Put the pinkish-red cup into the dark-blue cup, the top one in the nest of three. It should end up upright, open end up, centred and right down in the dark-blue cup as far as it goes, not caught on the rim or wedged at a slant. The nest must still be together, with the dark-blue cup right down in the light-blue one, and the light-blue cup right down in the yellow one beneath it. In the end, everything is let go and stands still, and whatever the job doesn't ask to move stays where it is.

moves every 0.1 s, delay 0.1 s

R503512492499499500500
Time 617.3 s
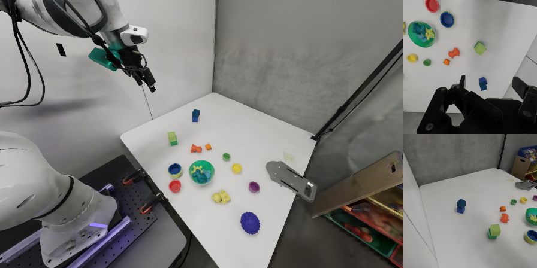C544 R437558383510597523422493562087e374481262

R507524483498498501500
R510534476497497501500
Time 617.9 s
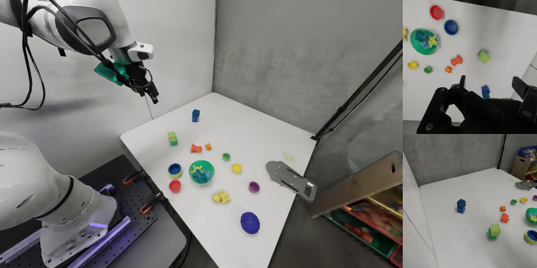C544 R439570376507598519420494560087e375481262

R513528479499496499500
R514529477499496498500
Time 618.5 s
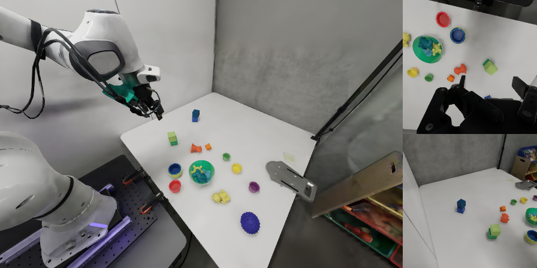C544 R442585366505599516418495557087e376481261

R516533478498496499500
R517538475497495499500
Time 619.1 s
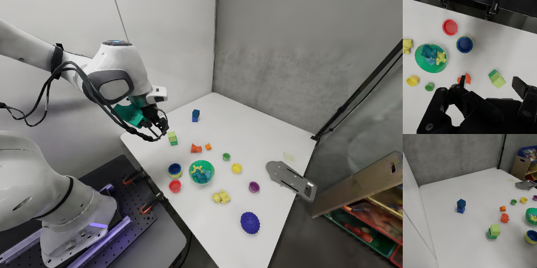C544 R446599356503599512415496553087e379479265

R515533480497496499500
R516534479497496499500
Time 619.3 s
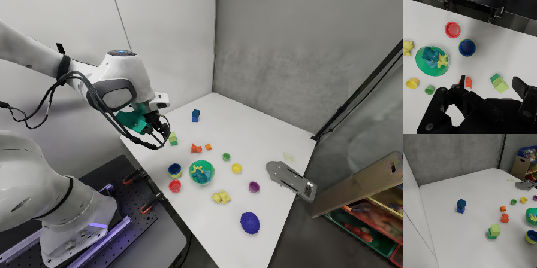C544 R447604353502599511414496551087e381479267

R516536479497495499500
R517540476497495499500
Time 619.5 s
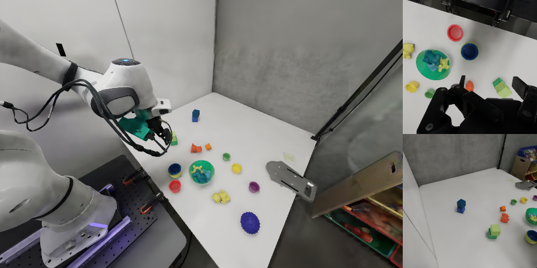C544 R449609350502600509414497550087e383478270

R515534480498496500500
R515536479497496500500
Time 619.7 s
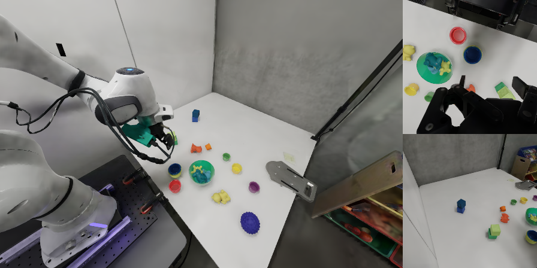C544 R450614347501600508413497549087e386477273

R516537479497495500500
R517541477497495499500
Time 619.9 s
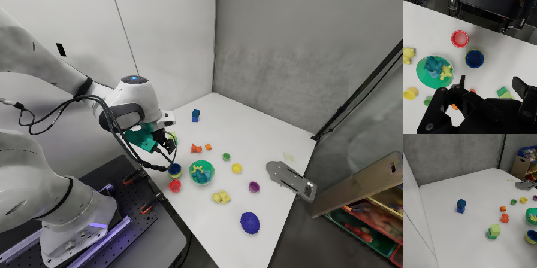C544 R451619344500600507412497548087e390476276

R515536480497496499500
R514538480497496500500
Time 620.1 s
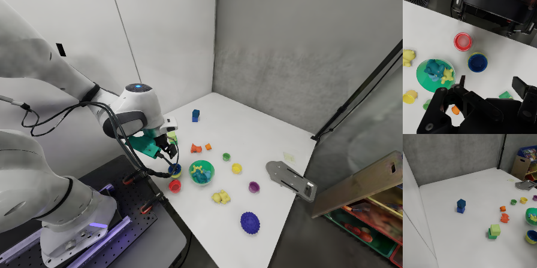C544 R452623342500600506411498546087e393476279

R514540479497495500500
R516543478497495500500
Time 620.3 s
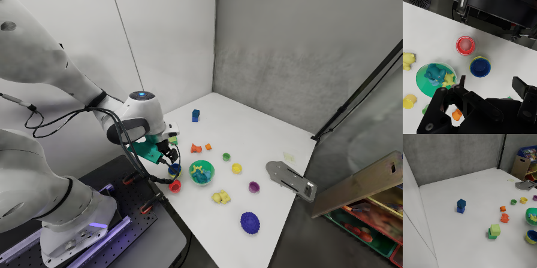C544 R453629338500600504411498545087e399476285

R514537481497496500500
R514539481497497500500
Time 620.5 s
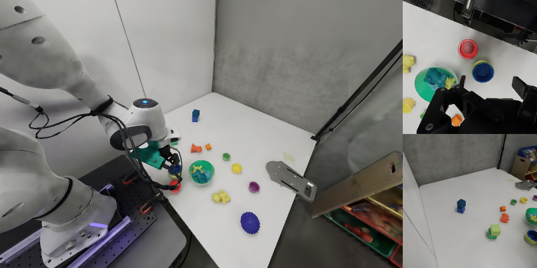C544 R455635335499600502410498543087e404477290

R515541483498497500500
R517544483
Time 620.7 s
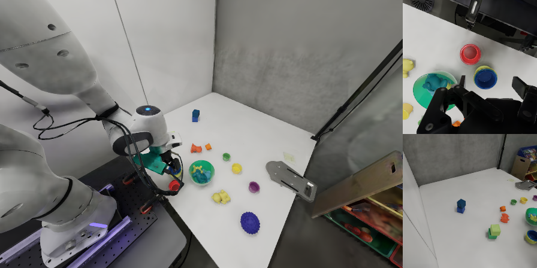C544 R455640332499600501409499542087e409479295

R516539486
R513538490
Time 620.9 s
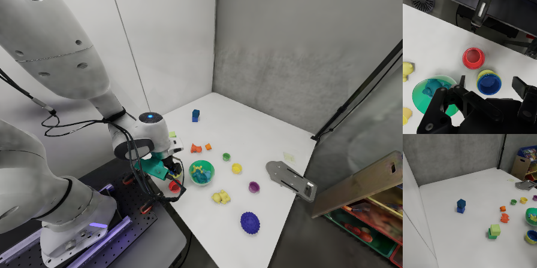C544 R456645329499600500409499541087e415481299

R511534494
R510530497
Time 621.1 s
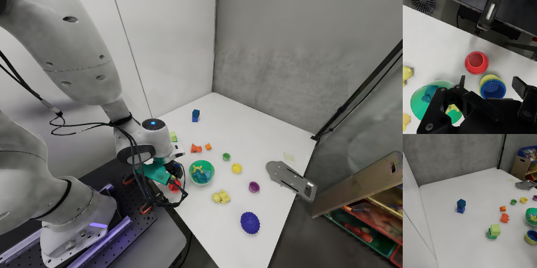C544 R457650327499600499409499540087e421484303

R509526498
R509522499
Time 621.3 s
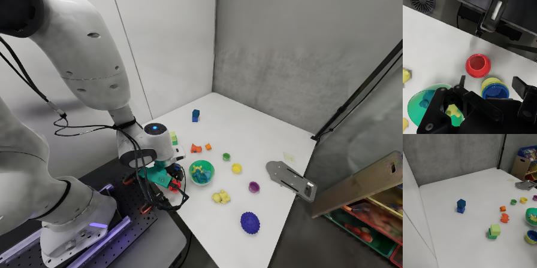C544 R458653326498600499409499540087e425486305

R508518499
R508515500
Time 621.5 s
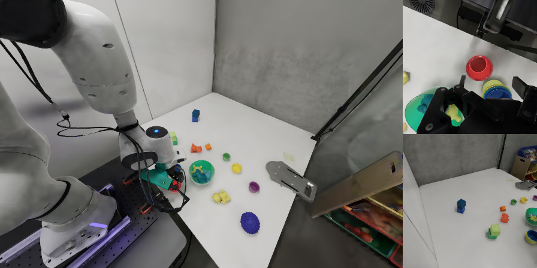C544 R458657326498600499409499540087e429489308

R508514500
R508513500
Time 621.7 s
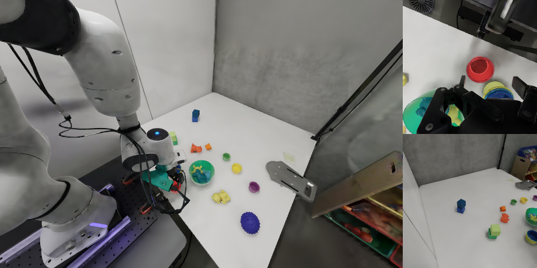C544 R458659325498600499409499541087e431491308

R508512500
R507510500
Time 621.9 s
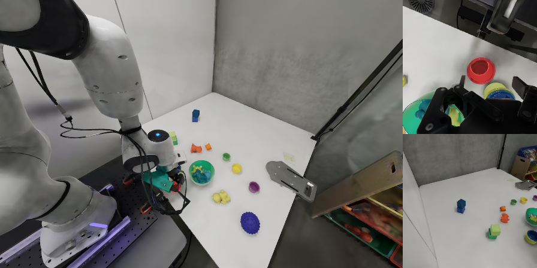C544 R459660325498600499409499541087e433492309

R507507501
R506505501
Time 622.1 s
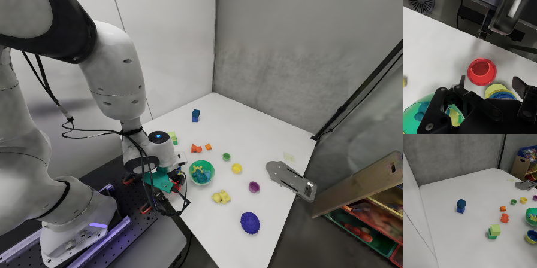C544 R459662325498600499409499541087e435493310

R506503502
R506501502
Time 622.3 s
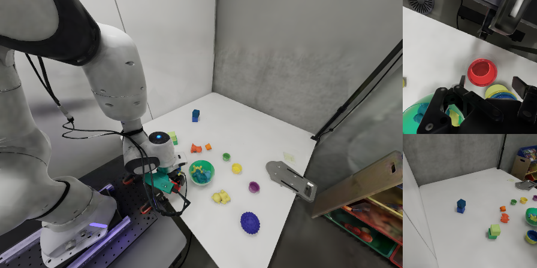C544 R459662325498600499409499541087e435494310

R506501502
R506501502
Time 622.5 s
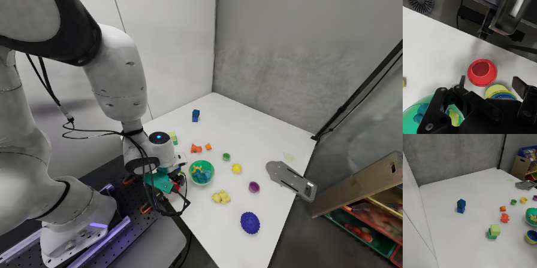C544 R459663325498600499409499541087e436494310

R505501501
R503501500
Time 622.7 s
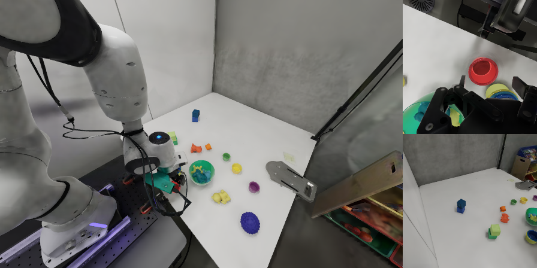C544 R459662325499600499409499540087e436494310

hold
hold
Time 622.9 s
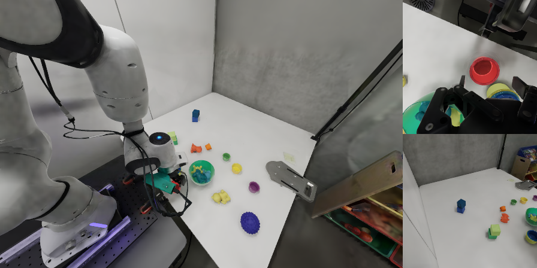C544 R460663325499600500408499540087e437495310

hold
hold
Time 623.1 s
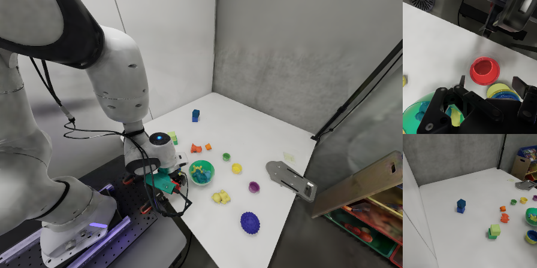C544 R460663325499600500408499540087e437495310

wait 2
R500508500
R501514500
R501519500
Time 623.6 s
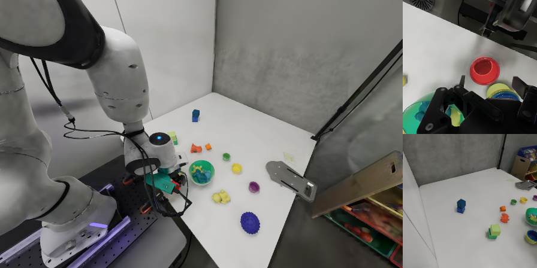C544 R460663325499600500408499540087e437495310

R501521500
R501520500
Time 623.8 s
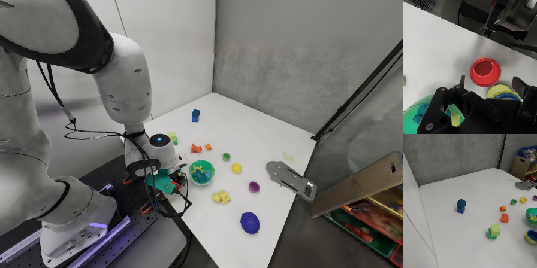C544 R460665325499600500408499540087e439497311

R501517500
R501515500
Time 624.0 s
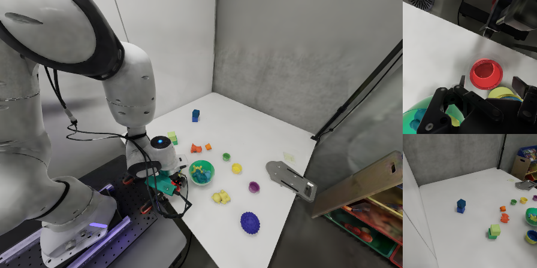C544 R460668325499600500408499540087e442500313

R501513501
R501512501
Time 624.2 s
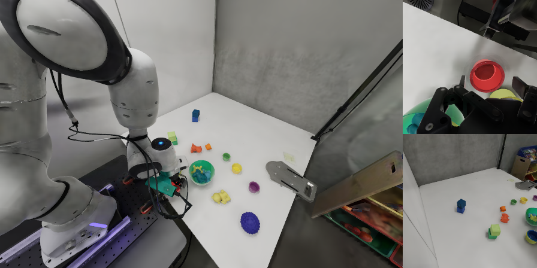C544 R460670325499600500409499540087e443502313

R501510501
R501507500
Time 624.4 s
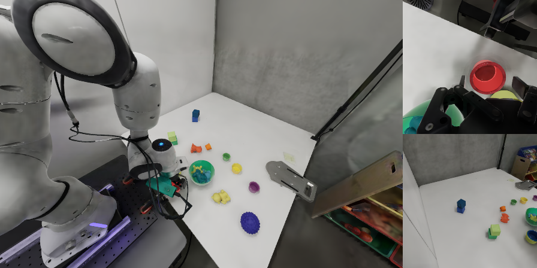C544 R460672325499600500409499540087e445503314

R501504500
R501502500
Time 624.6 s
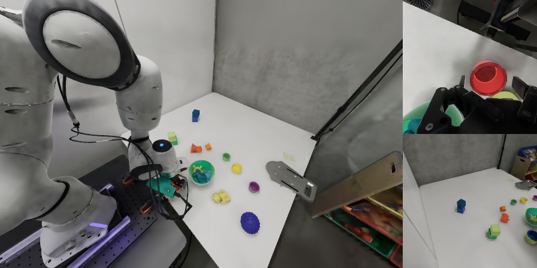C544 R460673325499600500409499541087e446505315

hold
hold
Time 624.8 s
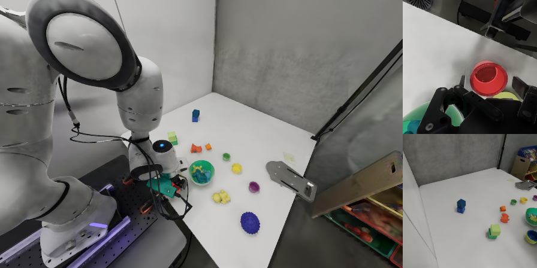C544 R461673325499600500409499541087e446505315

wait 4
R499500501500499500460
R499500501500499500460
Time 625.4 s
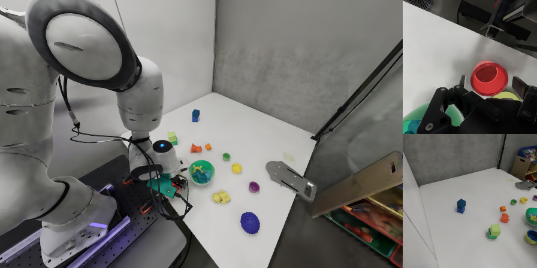C544 R461673325499600500409499541087e446505315

R500500500500499500460
R500500500499500500460
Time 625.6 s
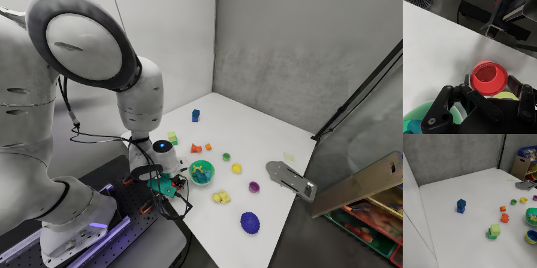C544 R461673325499600500408499540074e446505315

R500500500499500500460
R500500500499500500460
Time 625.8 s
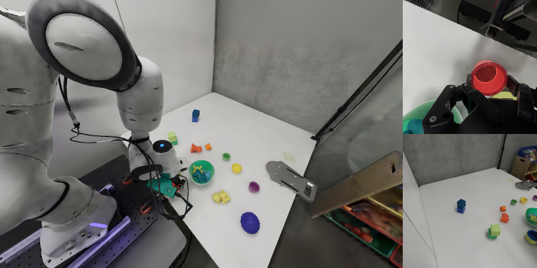C544 R461673325499600500408499540068e446505315

R500500500499500500460
hold
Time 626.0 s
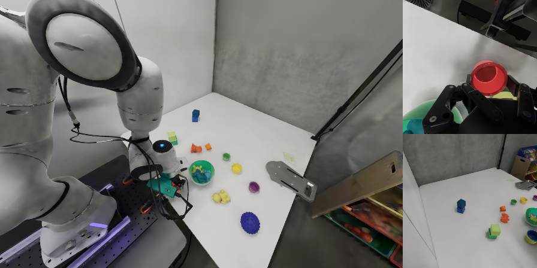C544 R461673325499600500408499540068e446505315

hold
hold
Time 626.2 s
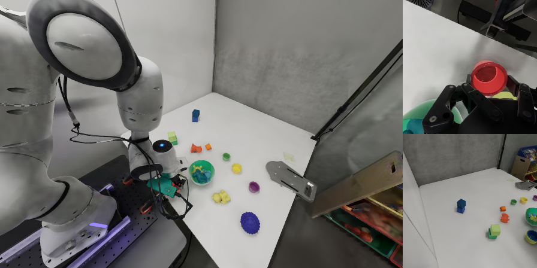C544 R461673325499600500408499539068e446505315

hold
hold
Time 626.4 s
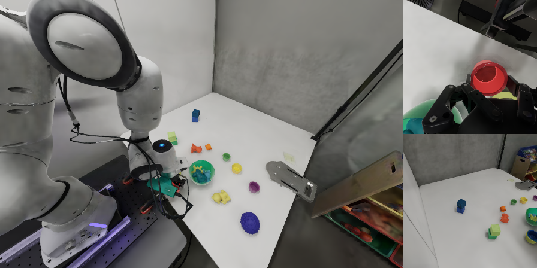C544 R461673325499600500408500539068e446505315

hold
hold
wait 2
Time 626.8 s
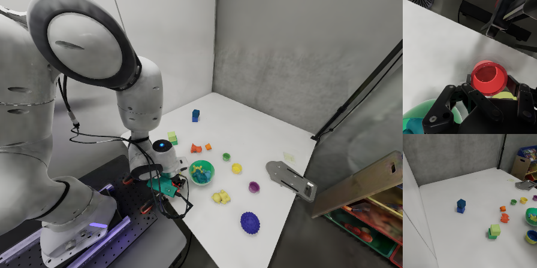C544 R461673325500600500408500539068e446505315

R500477499
R500454499
R498434508
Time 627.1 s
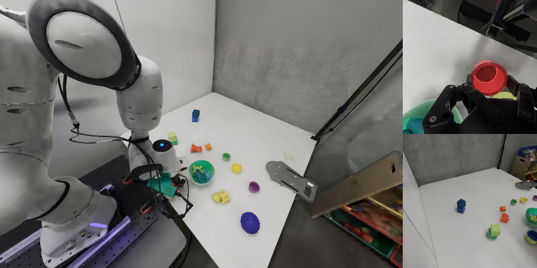C544 R461672325499600499408500539068e444504315

R495419516
R489431528
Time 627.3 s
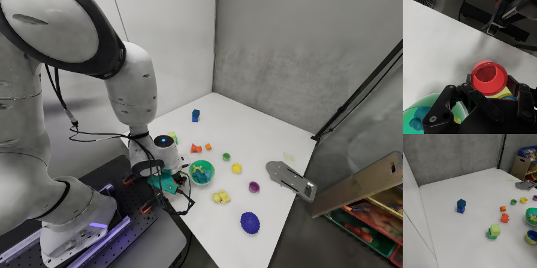C544 R463666327499600498408499539068e438498313

R483448537
R480468539
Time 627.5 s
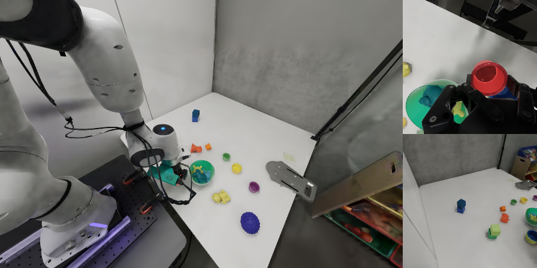C544 R463656332500600498408500538068e428490311

R483483527
R488496520
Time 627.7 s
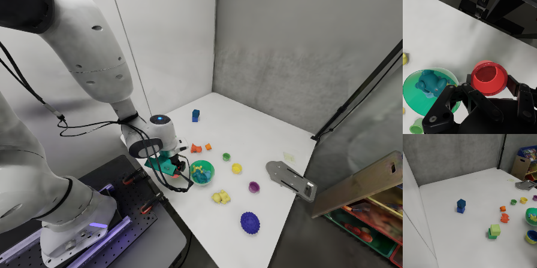C544 R460651339500600499407500538068e421487310

R494503516
R497506515
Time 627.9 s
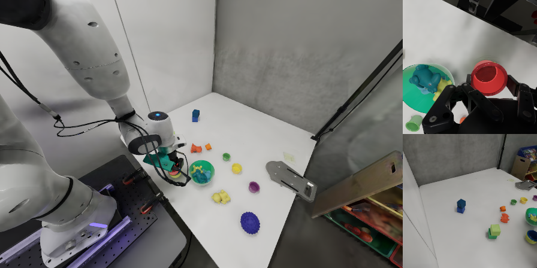C544 R458651341500600499407500537068e420486311

R497509514
R496510513
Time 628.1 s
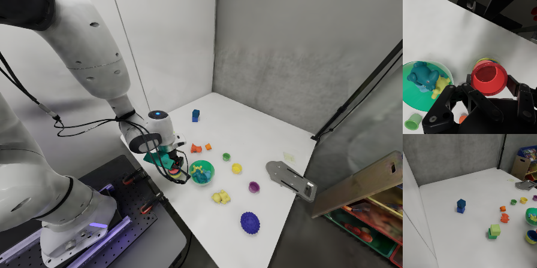C544 R458651344500600499407501538068e420487312

R496509512
R496508511
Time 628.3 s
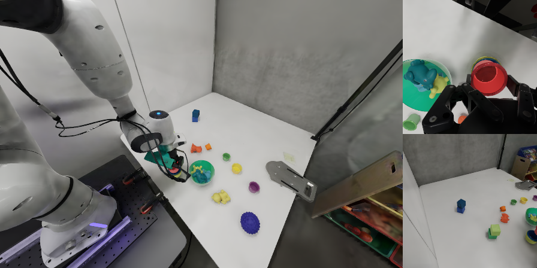C544 R458652346500600499407500538068e420488314

R497507511
R496507511
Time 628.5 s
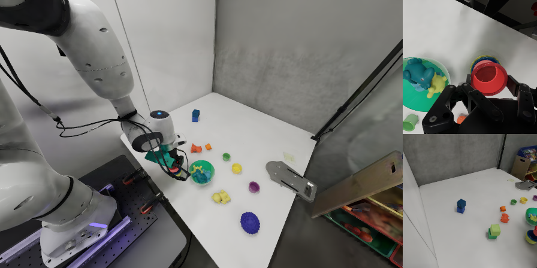C544 R457653347500600499407500538068e421489315

R496506510
R497505508
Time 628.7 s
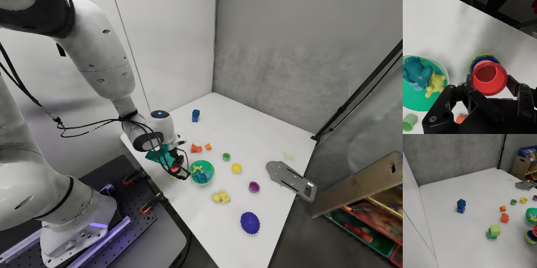C544 R457654348500600499407500538068e421489316

R497503505
R498502503
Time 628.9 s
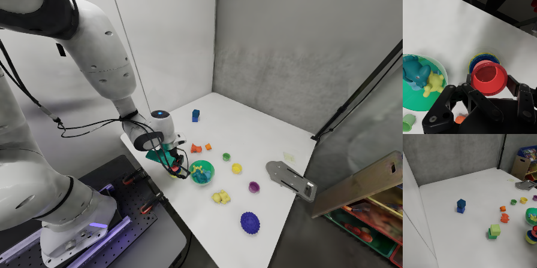C544 R457655349500600499407500538068e421490317

R498501502
R498501502
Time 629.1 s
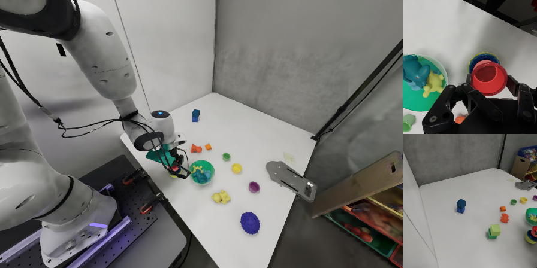C544 R457655349500600498407500538068e421490318

R498501502
R498500502
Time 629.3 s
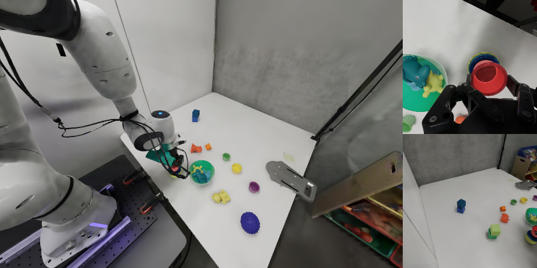C544 R457655349499600499408500538068e421490318

hold
hold
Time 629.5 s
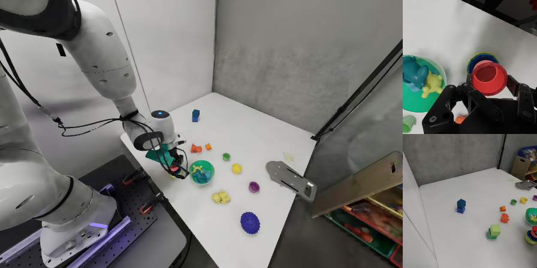C544 R456655350499600499408500540068e421490318

hold
hold
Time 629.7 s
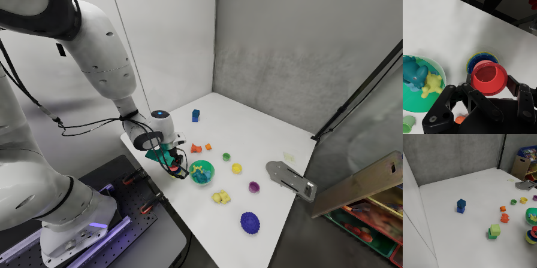C544 R456655350499600499408500540068e421490318

hold
R503506501
R504512503
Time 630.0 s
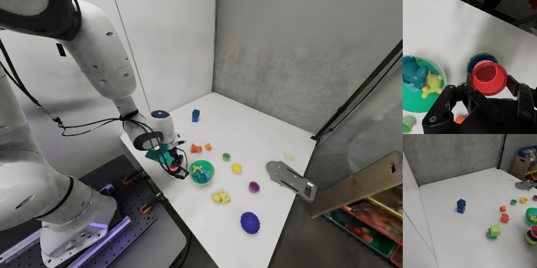C544 R456655350499600499408500540068e421490318

R504518502
R503522501
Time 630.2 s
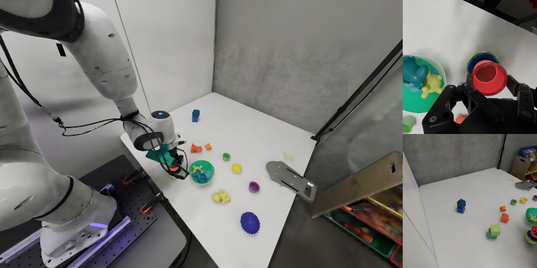C544 R457656350499600499409500540068e422491319

R502523500
R502521500
